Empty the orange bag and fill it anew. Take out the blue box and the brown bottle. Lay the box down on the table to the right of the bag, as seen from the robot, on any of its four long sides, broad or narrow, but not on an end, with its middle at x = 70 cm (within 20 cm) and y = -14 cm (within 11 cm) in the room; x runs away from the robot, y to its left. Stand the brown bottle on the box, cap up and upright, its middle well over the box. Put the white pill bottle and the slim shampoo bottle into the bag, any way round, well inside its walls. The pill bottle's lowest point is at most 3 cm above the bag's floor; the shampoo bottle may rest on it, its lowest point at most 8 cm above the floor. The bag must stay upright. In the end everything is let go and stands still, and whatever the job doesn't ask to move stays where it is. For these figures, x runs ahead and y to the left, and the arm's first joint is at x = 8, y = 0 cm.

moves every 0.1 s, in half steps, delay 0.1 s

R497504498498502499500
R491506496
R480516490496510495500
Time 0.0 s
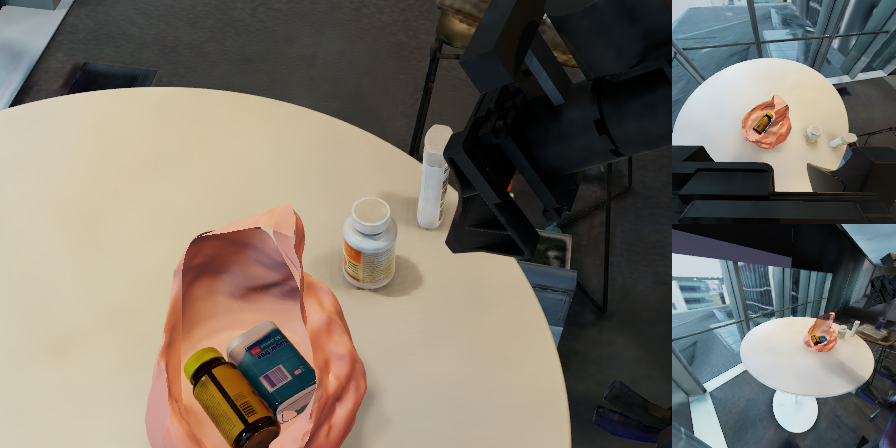C548 R521638378430565530539499592074

R468526483493514492500
R450542477488524486500
R441558479484532481500
R438566476484538478500
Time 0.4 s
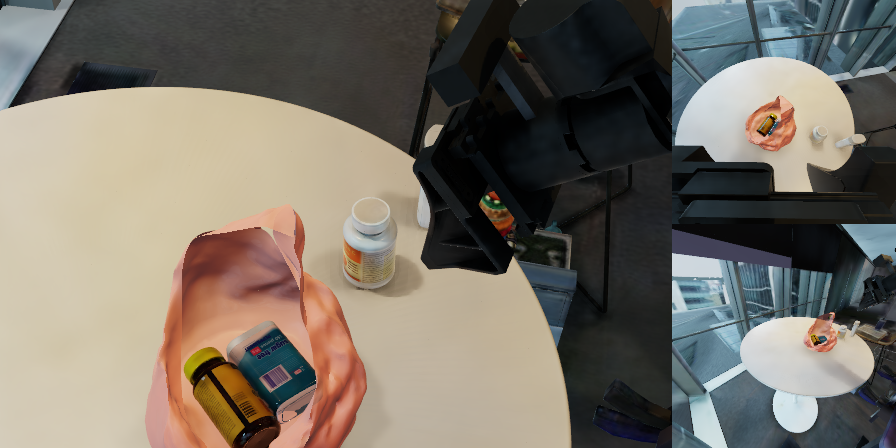C548 R515640374432567530541501591074

R444570475484542475500
R464562481485538476500
R470564480486540475489
R471568479486540472489
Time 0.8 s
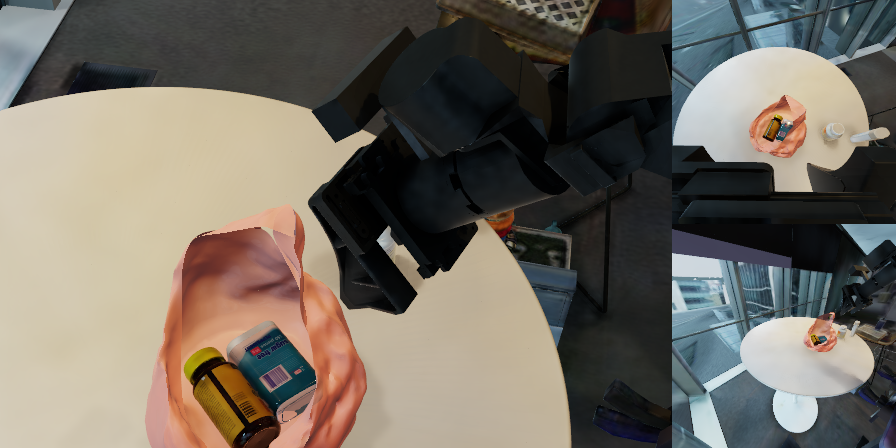C548 R503646369441573534553504584071

R477564478488534473494
R478572476486534472506
R485572476487534470500
R481566478489532472500
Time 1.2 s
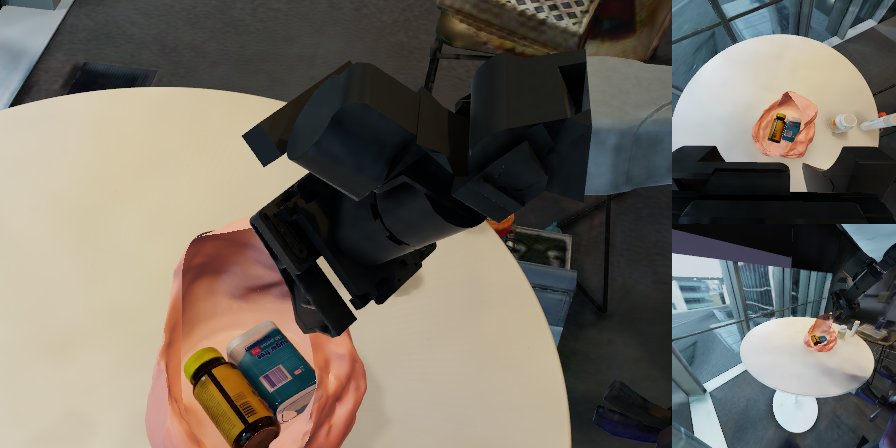C548 R494652365450579536565506576060

R498558483492526474500
R508556486494522475500
R511550488495520476500
R503548490495518476500
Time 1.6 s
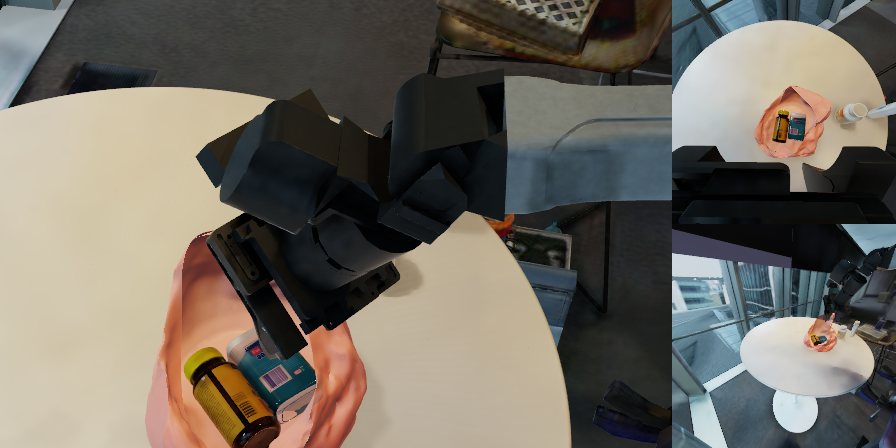C548 R489656362458583536573507568060

R504550488495516476500
R510550490497514478500
R516548492498514476500
R514546491498512479500
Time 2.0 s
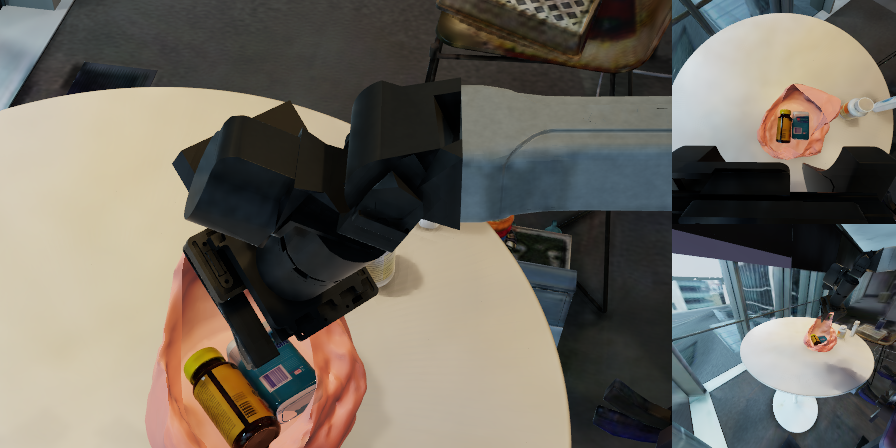C548 R486658361462585536577507564060

R512544491498512479500
R513546492498510479500
R516542495500508480500
R520540497500506480500
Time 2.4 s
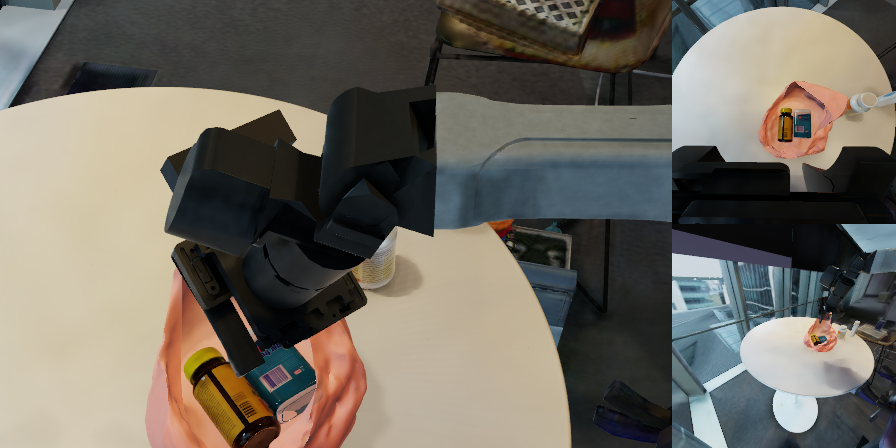C548 R484660360465587536579507561060

R522536497502504481500
R520536497502504481500
R521536498503504482500
R520536497503504482500
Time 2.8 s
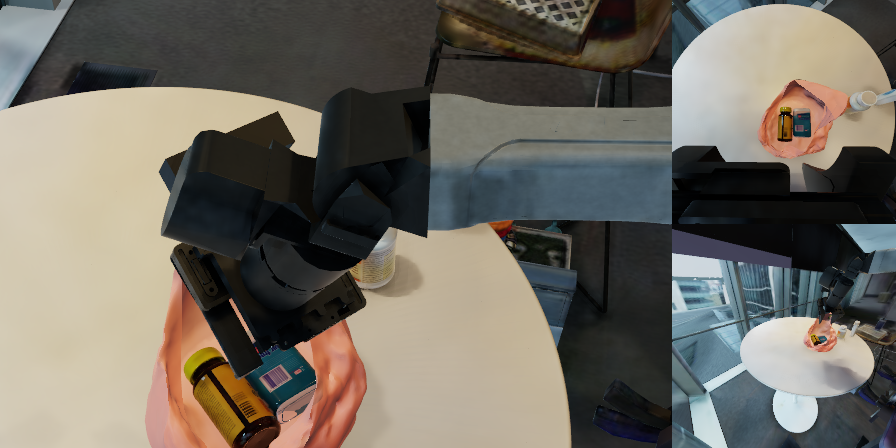C548 R484660360467587536580506560060

R518532499502504484500
R514522501501502488500
R508508503
R500496503
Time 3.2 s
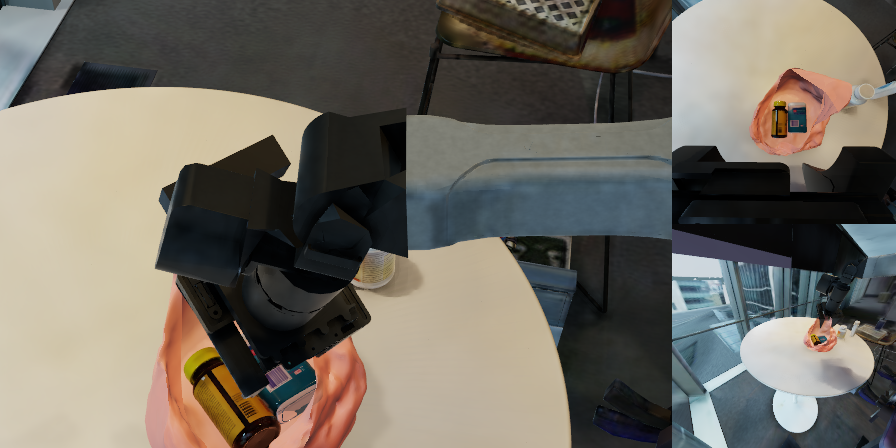C548 R487665359474589537581499559060

R498494503
R496494502
R497494500
R497494500
R497494500
R497494500
R497496500
R497496500
R497496500
R497496500
R497496500
R497496500
R497496500
R497496500
R496496499
R495498504
R496500509
R493508520503500502500
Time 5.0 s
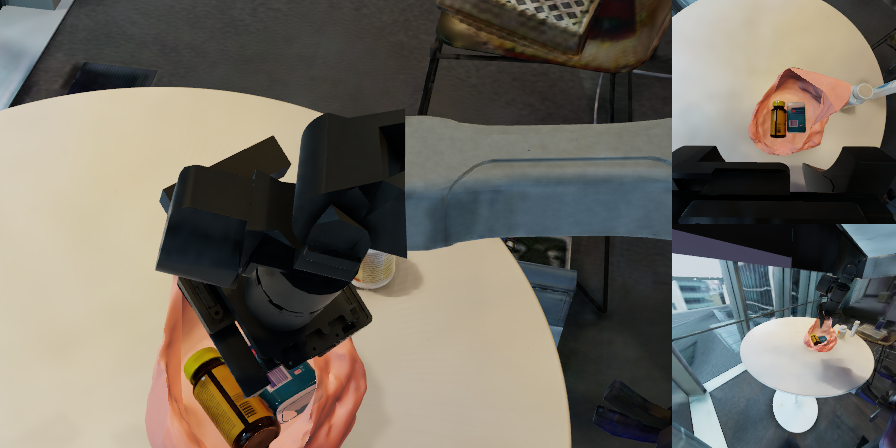C548 R487665359474589537581499559060

R492516531
R489528552507500500500
R491542573510500497500
R491554586514498495500
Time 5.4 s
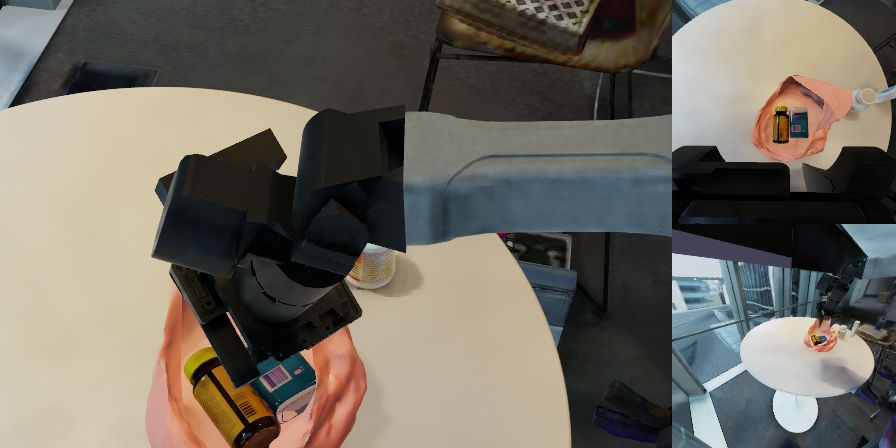C548 R484665362471588538581501558060

R489562592515498494500
R493558567513496492500
R491568563512496491500
R492584561511496488500
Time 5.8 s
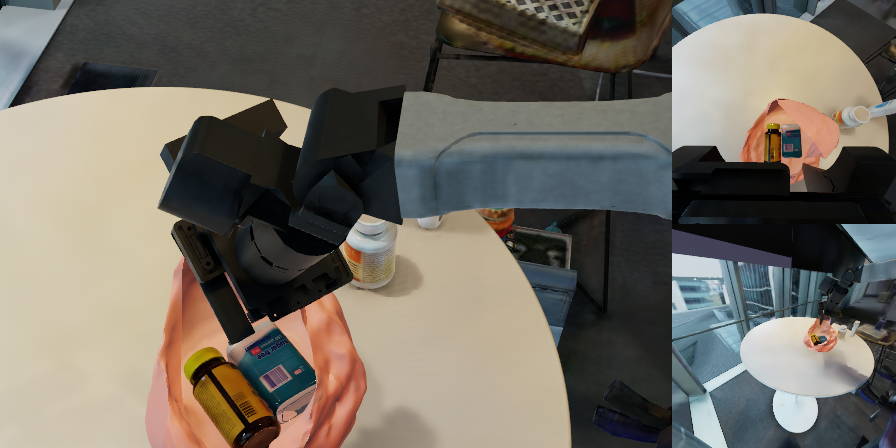C548 R482667374468584543582501557060

R495602561510496487500
R500612560508498486500
R503616547506498485500
R501612533506496489500
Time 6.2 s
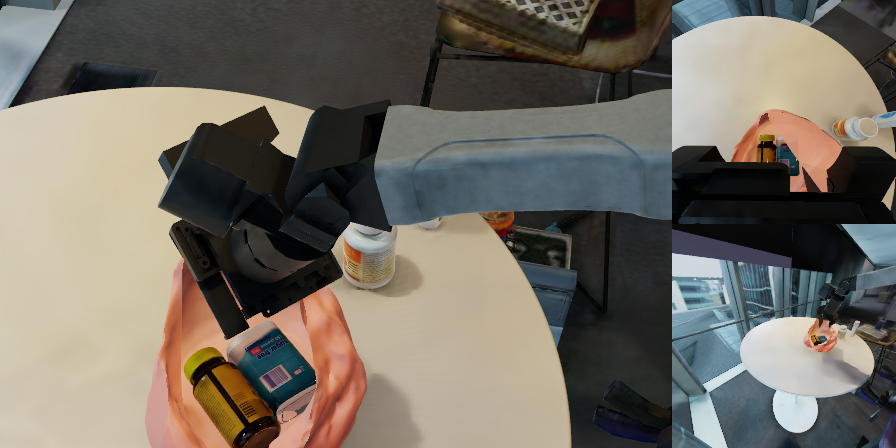C548 R480676381469583546582499558060

R503590520504496491500
R508586513503496490500
R506582515503498490500
R508584513503498490500
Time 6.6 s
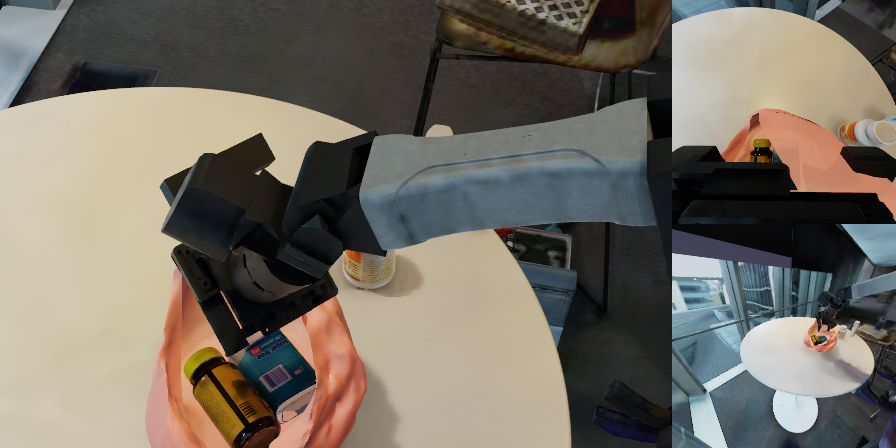C548 R479684383468582547581498558060

R514580511502500487500
R520578510501500486500
R520572510501500486500
R518570509500498487500
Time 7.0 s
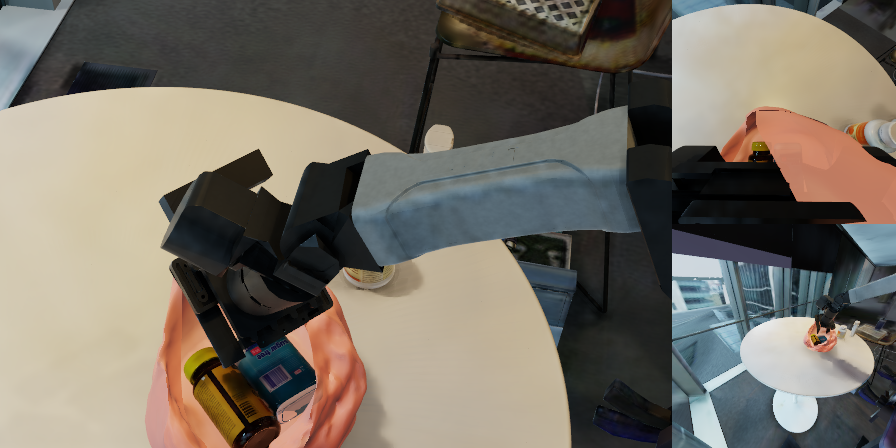C548 R478688383467582548581498558060

R520572510501500486500
R523574510501500486500
R524574508499498484500
R524572508499498484500
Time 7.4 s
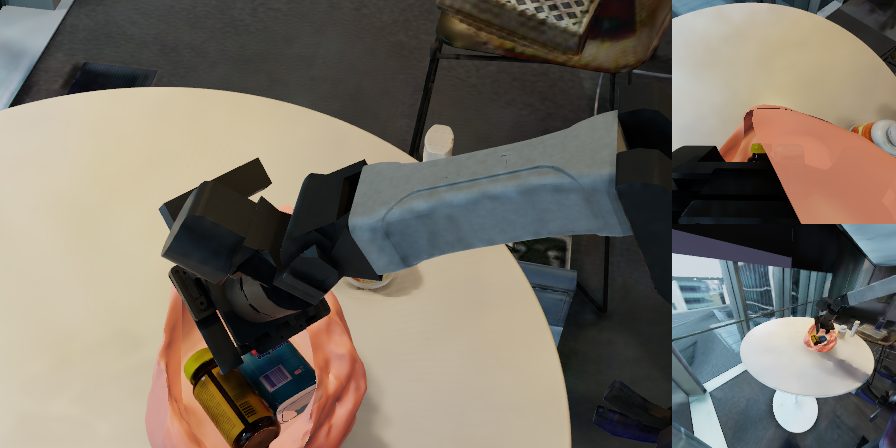C548 R477691384467581548581499558060

R524564508499498484500
R524560508499500484500
R527560508499500484500
R528560506499500484500
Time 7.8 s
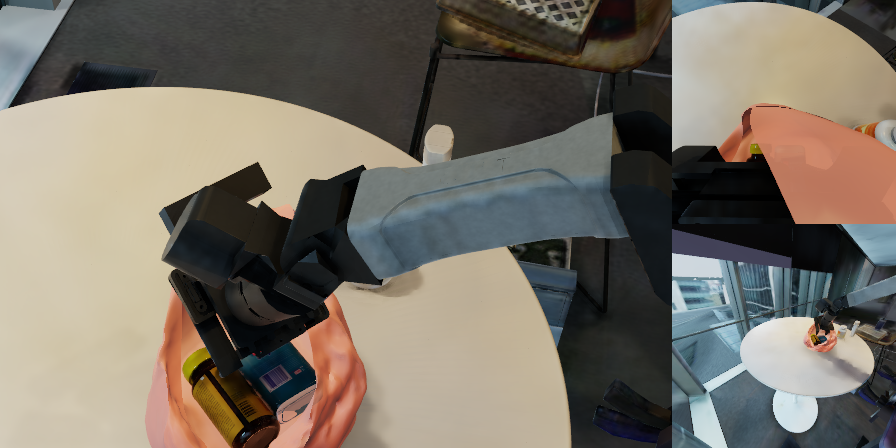C548 R477692384466581548581499559060

R528560506499500484500
R530560507499500482500
R531560505499500482500
R533558502497498480500
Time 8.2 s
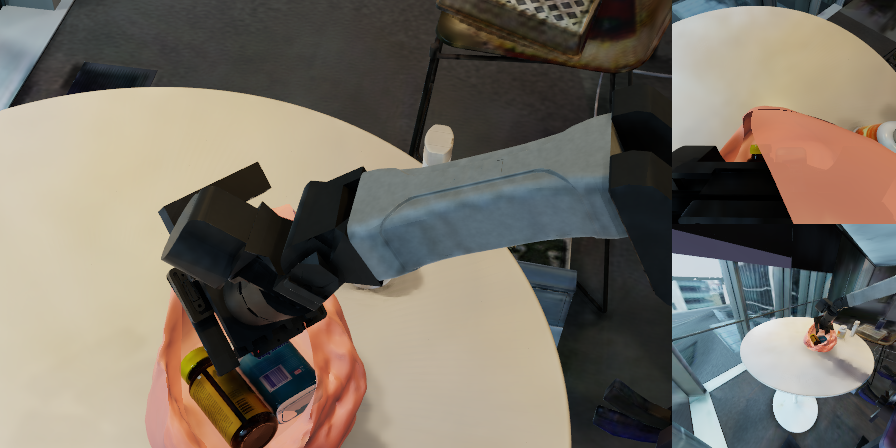C548 R476692384465580549581500558060

R534558501497498480500
R535558496496498479500
R535558496496498479500
R536558495496498479500
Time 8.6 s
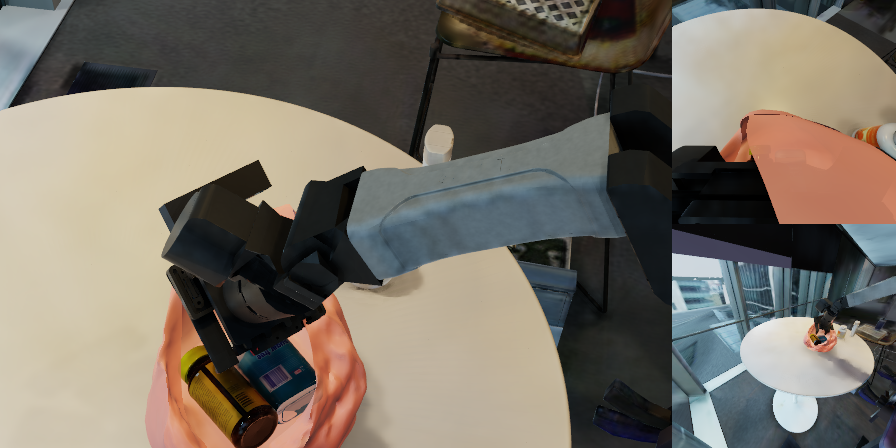C548 R475692385465579549582500558060

R536558495496498479500
R536540495496498479500
R538522496496498479500
R538506496496498479500
R538490496496498479500
R536492495496498479500
R528492496498498483500
R516488499498498489500
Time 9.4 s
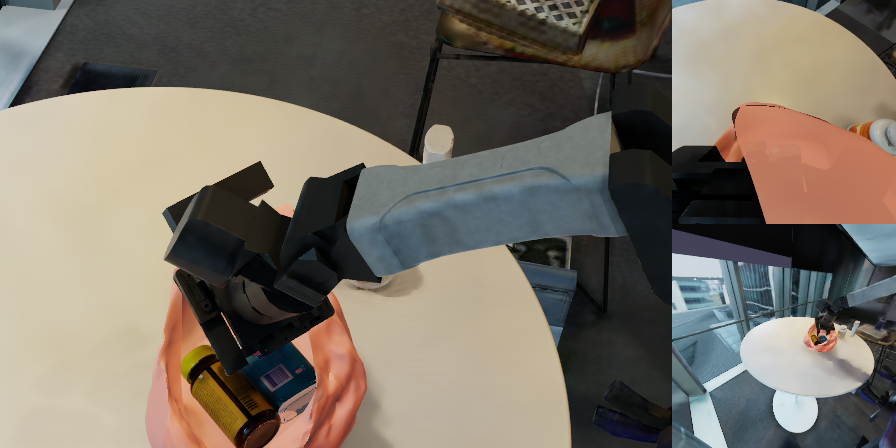C548 R479693385470582549581496558060

R507486500499498494500
R503486502
R503488502
R502488501
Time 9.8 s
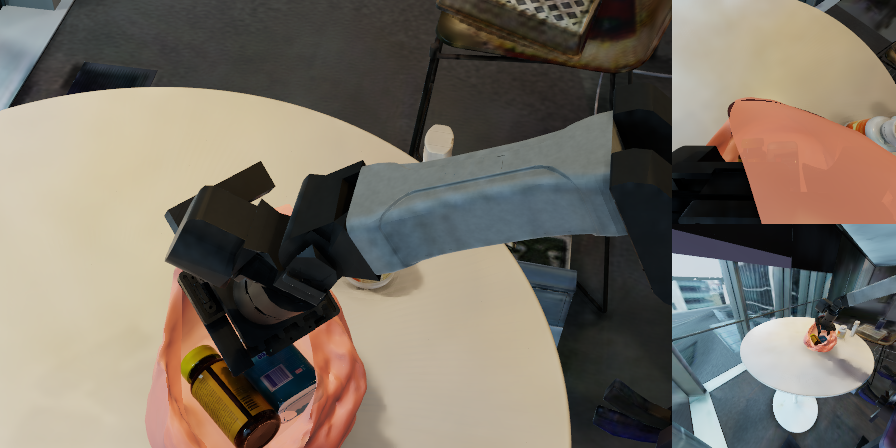C548 R480692384471583548581494558060

R502492501
hold
hold
hold
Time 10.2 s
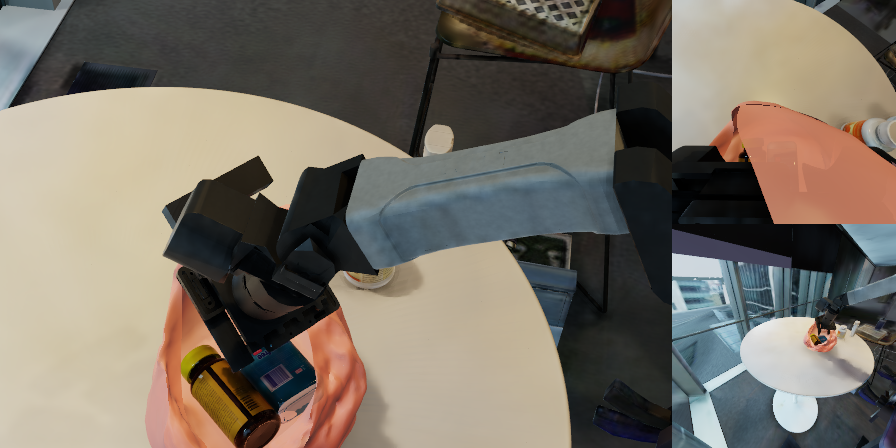C548 R480691385472583548581493559060

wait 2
R500506500
R502512501
R500518500
R500526500
R500532500
R498538499
R498542499
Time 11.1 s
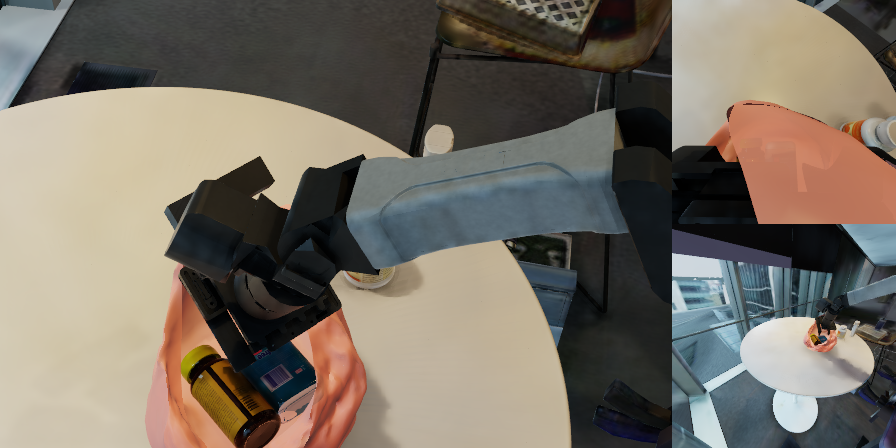C548 R481692385472583548581493558060

R498544499
R498540499
R498538499
R496538499
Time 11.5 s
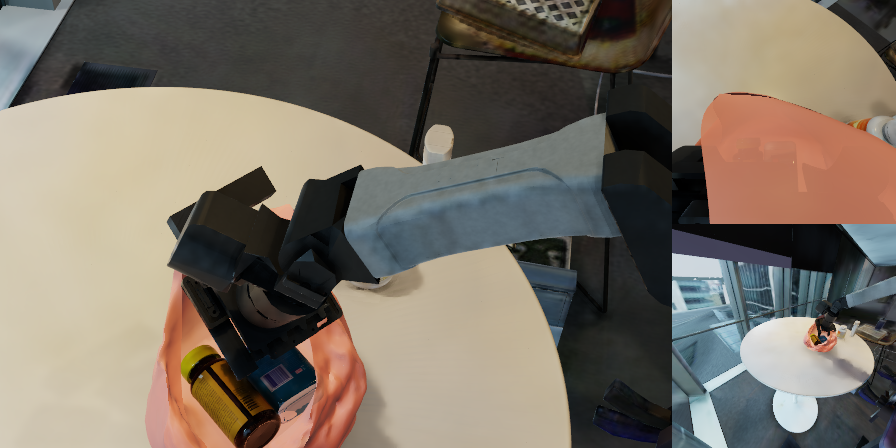C548 R481695385473583548581493558060

R496536499
R498532499
R500530497
R500526497
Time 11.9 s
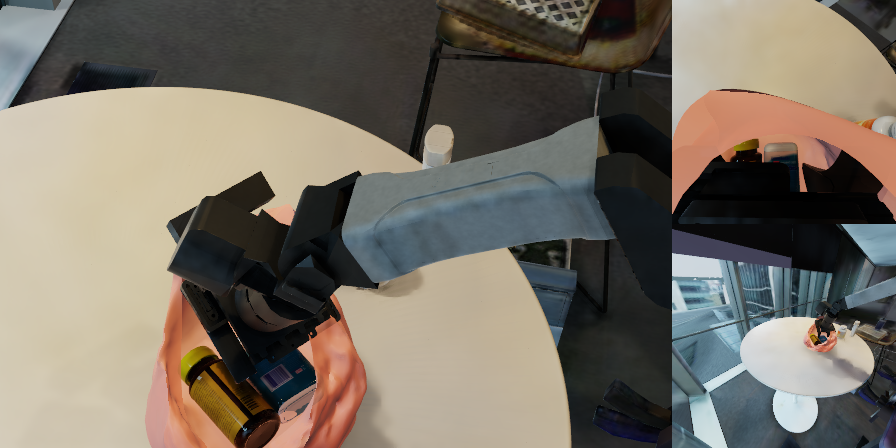C548 R480696385472583548581493558060

R500524497
R500524497
R501522498
R500514497
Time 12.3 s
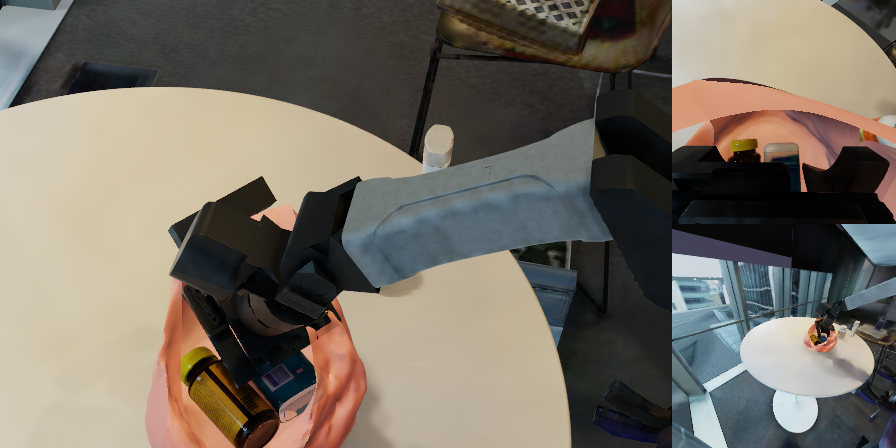C548 R481698385472583548581493558060

R497506498
hold
hold
hold
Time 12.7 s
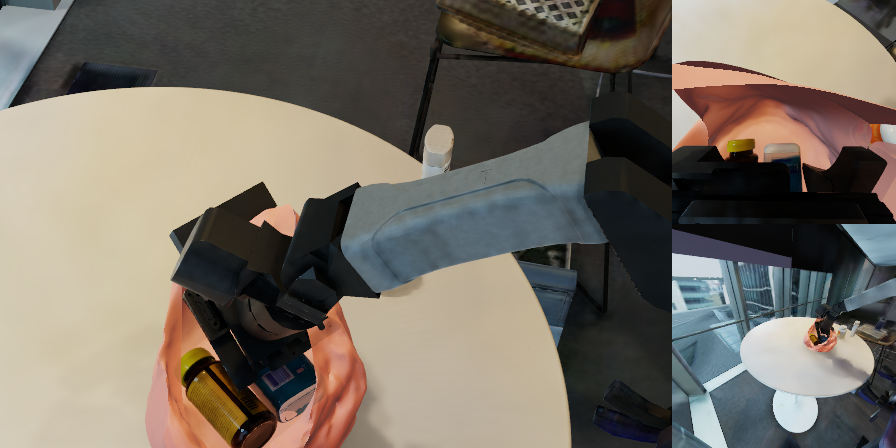C548 R480699385472583548581493558060

hold
hold
R501500498498500499460
R501500498498500499460
R501500498498500499460
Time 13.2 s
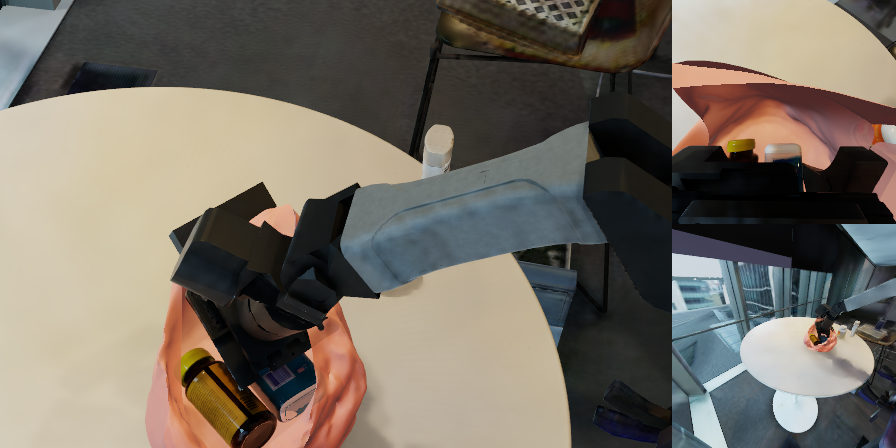C548 R480700385472583548581494558054

R501500498498500499460
R501500498498500499460
R500494497
R497490498
R492474497
R488458496
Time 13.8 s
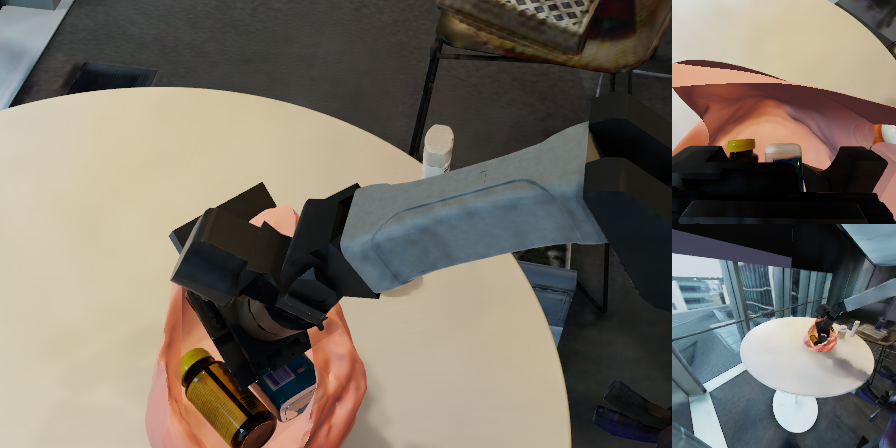C548 R480700385472583548581494559053

R481430496500494500490
R478404496502490501490
R479376494502482504490
R483362492503474502490
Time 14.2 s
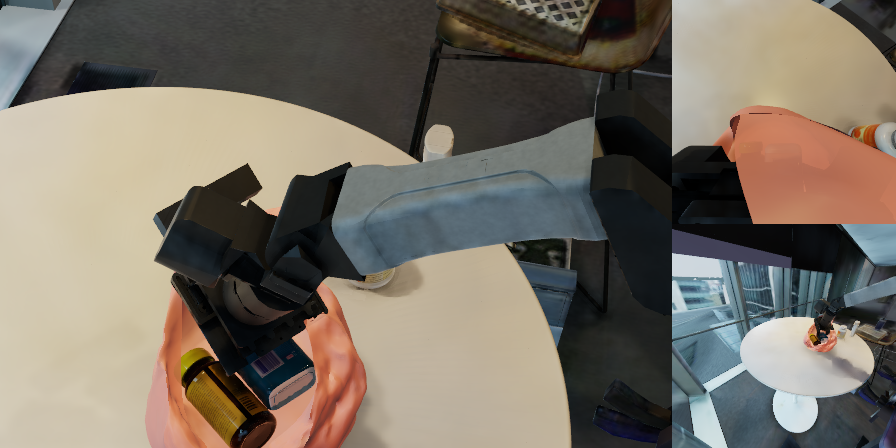C548 R477693385471583547580494560053

R494346491505464504490
R500326493506458505490
R506354495505468506490
R507350508507464510490
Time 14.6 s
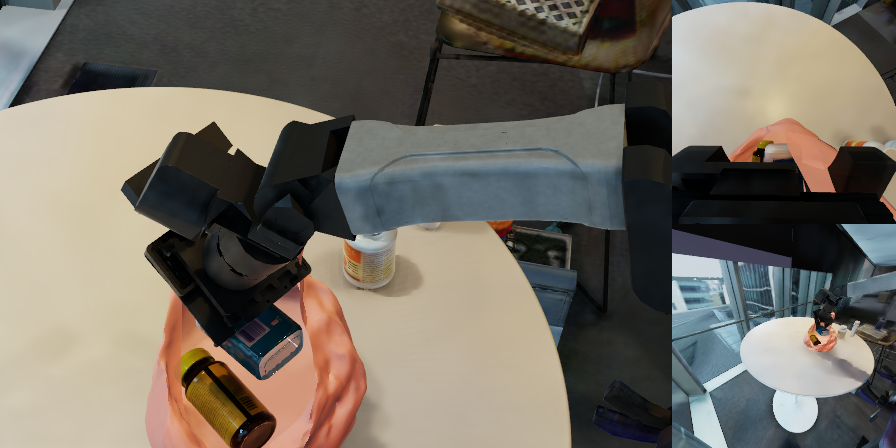C548 R474680384464584542569494572053

R509354522508460513490
R508372546508452513490
R507384565510450517490
R505412576511450518490
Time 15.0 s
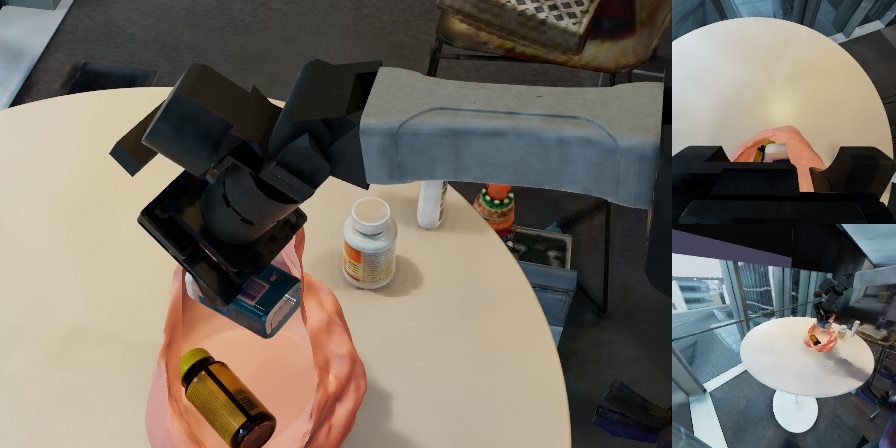C548 R473670388456583534555495584053

R497434580512450521490
R489446569512454524490
R484460565515454524490
R481472566515456524490
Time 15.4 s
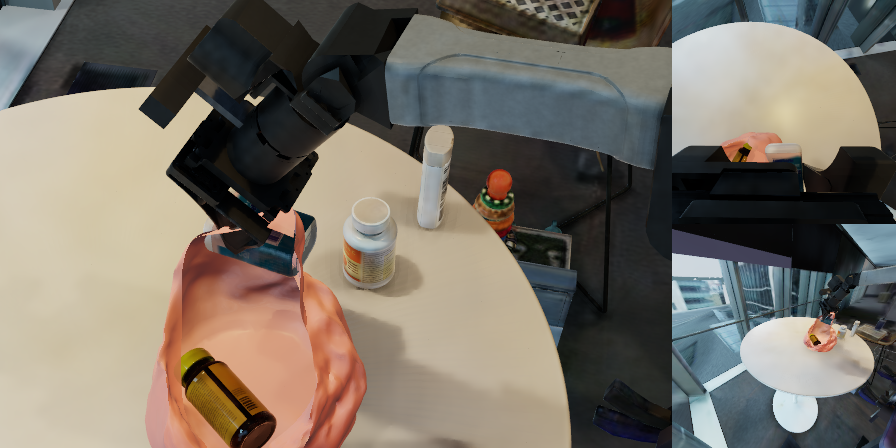C548 R475669401448582525538496593053

R479478572515456524490
R480490580514458521490
R481508583514458518490
R481522583514458515490
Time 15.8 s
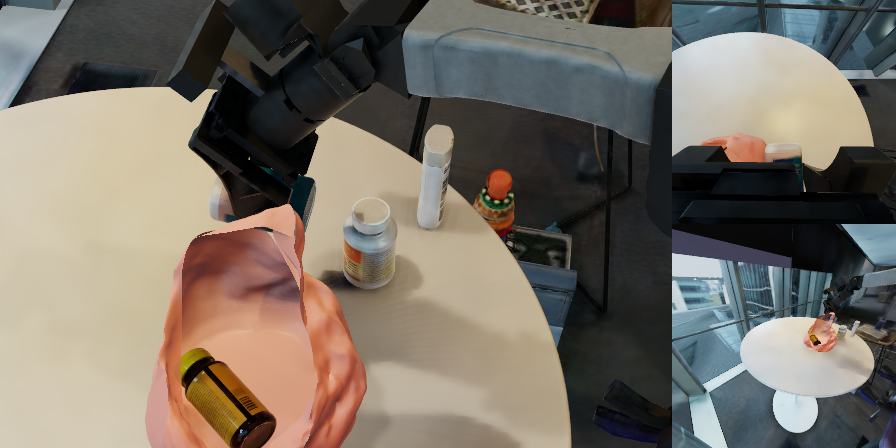C548 R475670412439577517520495598053

R477520578512458517490
R474510575512458517490
R471496566513464520490
R479506554511468516490
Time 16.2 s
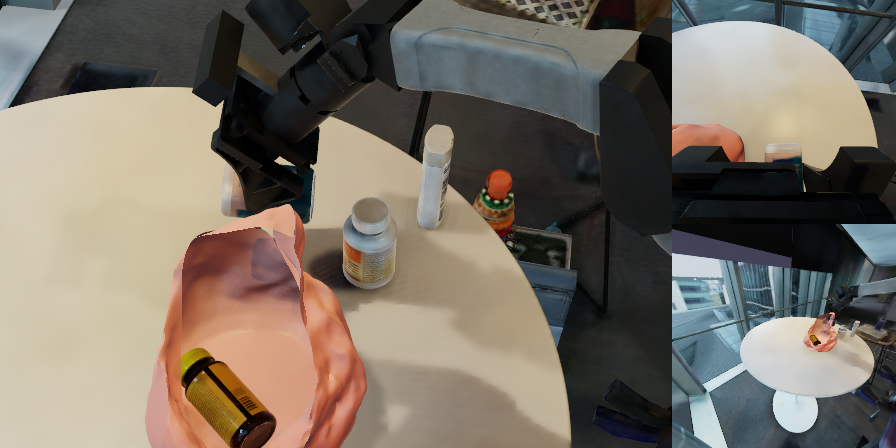C548 R474681425434575506503495600053

R489522542507470508490
R491518528505476504490
R498528516503484500490
R505528504500488497490
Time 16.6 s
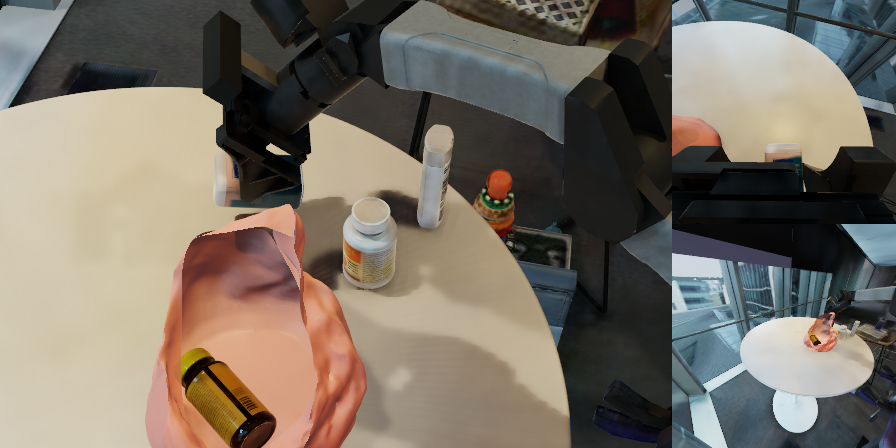C548 R471687433431572500492492599053

R502522504501492498490
R501514506
R501508508
R500500510
